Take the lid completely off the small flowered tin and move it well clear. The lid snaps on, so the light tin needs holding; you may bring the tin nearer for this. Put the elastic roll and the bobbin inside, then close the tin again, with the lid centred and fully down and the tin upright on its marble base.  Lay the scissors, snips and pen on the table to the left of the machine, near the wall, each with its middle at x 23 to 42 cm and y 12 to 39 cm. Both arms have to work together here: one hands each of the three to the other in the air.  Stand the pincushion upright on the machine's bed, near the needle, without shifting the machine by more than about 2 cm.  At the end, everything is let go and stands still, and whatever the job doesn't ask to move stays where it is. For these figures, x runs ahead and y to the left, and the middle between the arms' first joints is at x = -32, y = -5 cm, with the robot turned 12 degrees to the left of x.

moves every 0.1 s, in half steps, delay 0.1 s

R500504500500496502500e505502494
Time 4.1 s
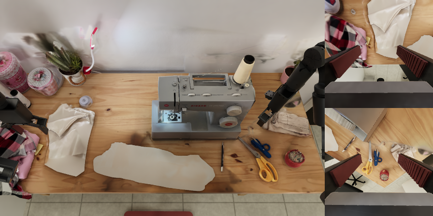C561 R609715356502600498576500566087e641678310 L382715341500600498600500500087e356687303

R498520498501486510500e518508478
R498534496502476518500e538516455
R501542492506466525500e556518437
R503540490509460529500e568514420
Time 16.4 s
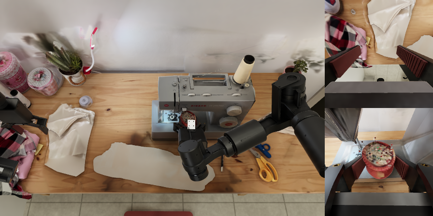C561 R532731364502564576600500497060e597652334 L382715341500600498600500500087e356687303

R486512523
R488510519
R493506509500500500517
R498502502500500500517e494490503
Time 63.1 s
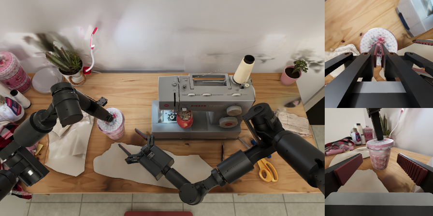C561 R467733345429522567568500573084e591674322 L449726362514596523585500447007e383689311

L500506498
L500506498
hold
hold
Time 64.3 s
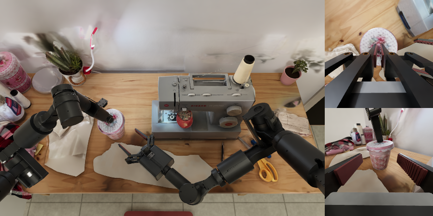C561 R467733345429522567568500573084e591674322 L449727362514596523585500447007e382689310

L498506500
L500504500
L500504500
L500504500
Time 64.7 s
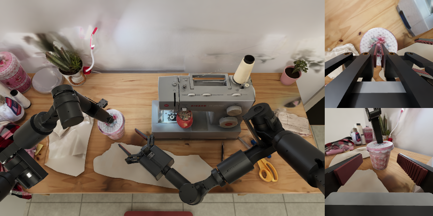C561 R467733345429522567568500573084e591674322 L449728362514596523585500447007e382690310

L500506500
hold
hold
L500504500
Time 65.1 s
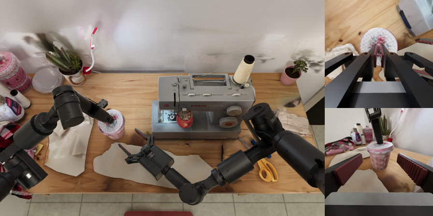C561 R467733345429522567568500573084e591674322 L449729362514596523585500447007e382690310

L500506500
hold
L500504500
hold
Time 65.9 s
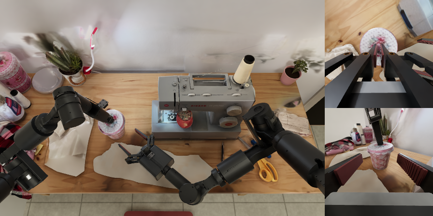C561 R467733345429522567568500573084e591674322 L449730362515596523585500447007e382691309

L500500500
L500500500
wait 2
L500492500
L500482500
L500468500
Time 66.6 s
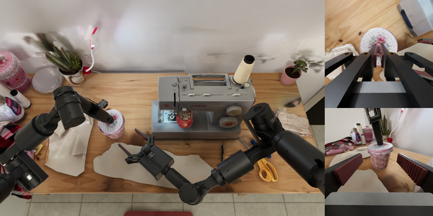C561 R467733345429522567568500573084e591674322 L448729362514596523585500447007e383690309

L500458500
L502472502
L502490502
hold
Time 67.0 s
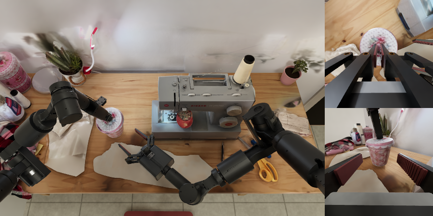C561 R467733345429522567568500573084e591674322 L449724362514596523585500447007e384689312

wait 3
L489488505
L481476510
L458458524
L438444536
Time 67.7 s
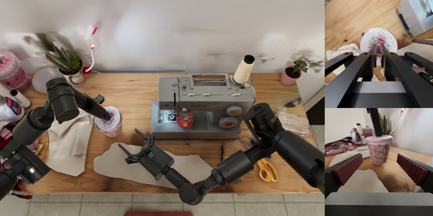C561 R467733345429522567568500573084e591674322 L445720364514597522585500447007e383686314

L427438546
L423438549
L423440549
L421438551
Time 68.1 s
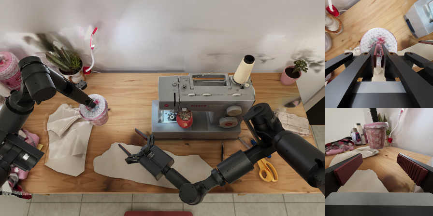C561 R467733345429522567568500573084e591674322 L429707373514596522585500447007e376679320

L421440547
L422440545
L418440537
L413438530
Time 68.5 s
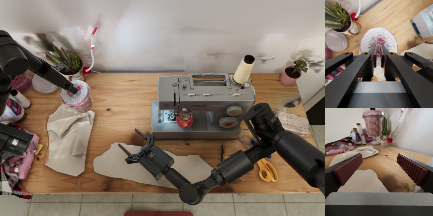C561 R467733345429522567569500573084e591674322 L413695382514596522585500447007e368670324

L409438524
L412440520
L410438520
L410438522
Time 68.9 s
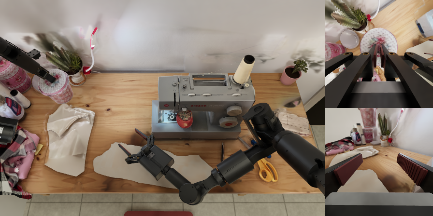C561 R467733345429522567569500573084e591674322 L394683386514596522584500447007e360660327

L412438522
L412438520
L410438520
L410438520
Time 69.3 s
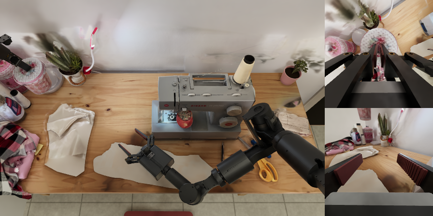C561 R467733345429522567569500573084e591674322 L376671391514596522584500446007e352649328

L412440518
L416442518
L439458512
L461472508
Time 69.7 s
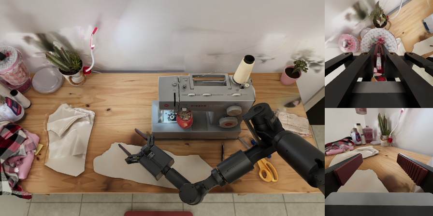C561 R467733345429522567569500573084e591674322 L360660394514597522585500447007e347638328

L484488504
L496494502
Le492496495
Le492496495
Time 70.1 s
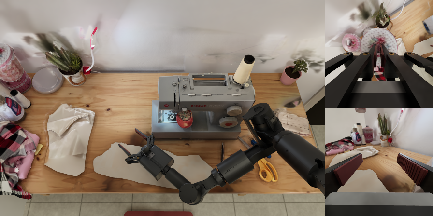C561 R467733345429522567569500573084e591674322 L358659394514596522585500447007e346635327

hold
hold
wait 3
L501508508500498500494e500504500
L506528527498486498494e506510503
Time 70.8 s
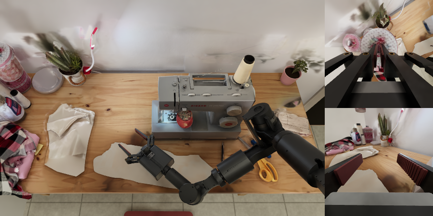C561 R467733345429522567568500573084e591674322 L358659395514596523585500447007e346635327

L512556547496470496494e514518505
L514584566494458497494e519528508
L513610576492452499494e525534508
L509628579494446499494e529540509
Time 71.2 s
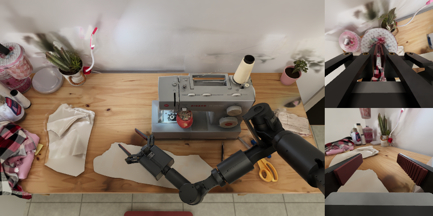C561 R467733345429522567568500573084e591674322 L361674408510597523597496475007e349640328

L501646576496442502494e532548505
L494652566498444504494e532550503
L489650553499450506494e530548501
L486640543501456506494e526544498
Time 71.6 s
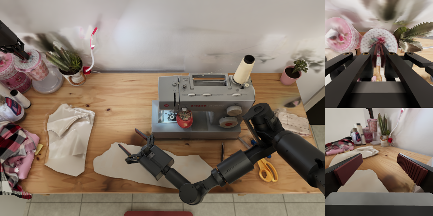C561 R467733345429522567568500573084e591674322 L360704423498597524598497518007e355649329

L485620531501464506494e524538496
L488590519502474504494e518528498
L491552507502484502494e508518497
L496522502e502508498
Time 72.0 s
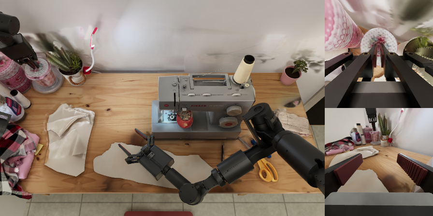C561 R467733345429522567568500573084e591674322 L358723428491597524593499538007e359655328

L498506500
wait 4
L500502500
L500504500
L500506500
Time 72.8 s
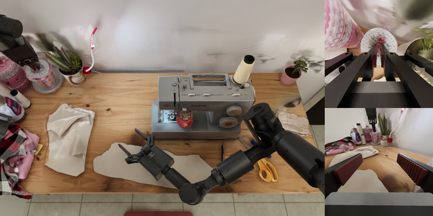C561 R467733345429522567568500573084e591674322 L357724428490596525592499538007e359656328

L500506500
hold
L500502500
L500504500
L500506500
L500504500
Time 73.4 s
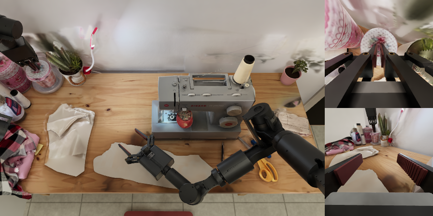C561 R467733345429522567569500573084e591674322 L357725428490596525592499538007e359656328

L500504500
L500504500
L500506500
hold
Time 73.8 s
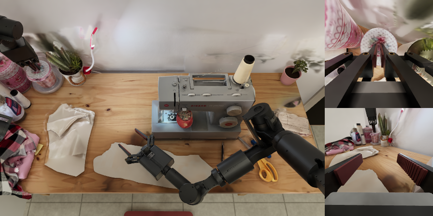C561 R467733345429522567569500573084e591674322 L357725428490596525592499538007e359656328

hold
L500504500
L500506498
L500500500
hold
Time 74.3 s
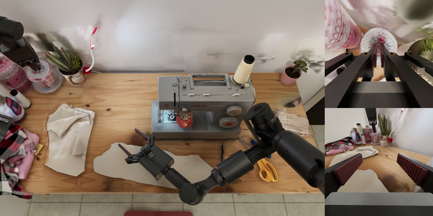C561 R467733345429522567569500573084e591674322 L357725428490596525592499538007e359656328

L500500500
L502498498
hold
L500500498500500500516
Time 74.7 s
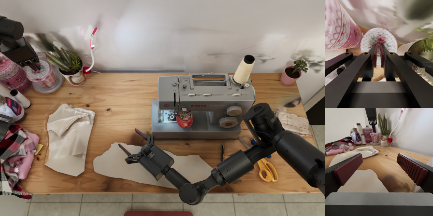C561 R467733345429522567569500573084e591674322 L357725428490596525592499539007e359656328

L500500500500500500516
L500500500500500500514
hold
hold
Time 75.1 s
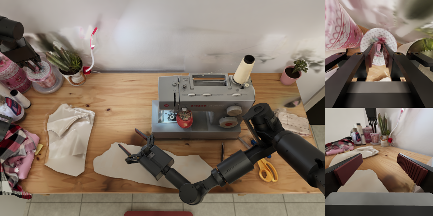C561 R467733345429522567569500573084e592673322 L357725428490596525592499538022e359656328

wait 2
R510488501496500496495 L500492498
R520476500491500493495 L500482496
R524472502489502493495 L500482496500502500529
R524476502491502491490 L501486494500502500529
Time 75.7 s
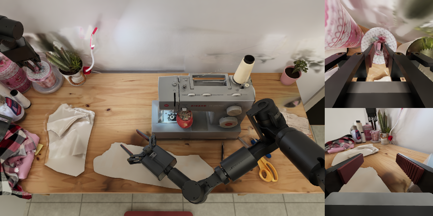C561 R470730343430529565568501573079e594669325 L357724427490596525592500538029e358656328

R524480500491500491490 L501488494500500500521
R522482500491500493490 L501490494
R522482502491502493490 L501490494500502500500
R520484502493502493490 L500490496
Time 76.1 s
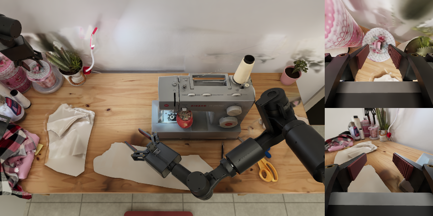C561 R475727343432538563569502572065e597660330 L358721426490596525593500537050e357656327

R538472502485502487490e509426533 L502476482500504500500
R560462500476504478490e518386542 L503462466502508500500
R548460502482504482490 L501470470502508500500
R528472503489502491490 L500484480500506500500
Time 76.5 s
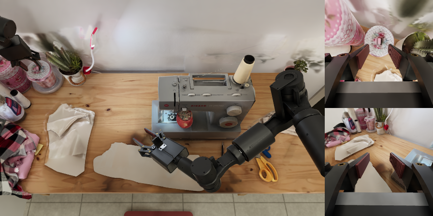C561 R484720343439553559571503571046e599646335 L358715422492596526594499533050e353657325

R524480502489500491490 L502486482
R526482500489502491490e505432513 L502486482500504500500
R524482500491502491493e501432510 L502486482500506500500
R520482502495500491500 L501488484
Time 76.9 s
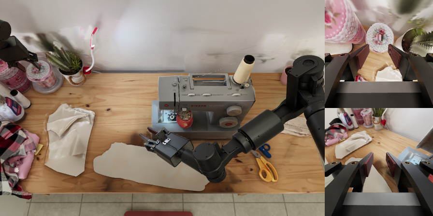C561 R489717343443561555572504569033e602635338 L359712418493596526595499530050e350657323

R522484502493502493500 L501490484500504500500
R522484500491502493500 L502490482500506500500
R524482500491502491500e508432501 L500488482500506500500
R524482502489502491500e508426499 L500488480500506500500
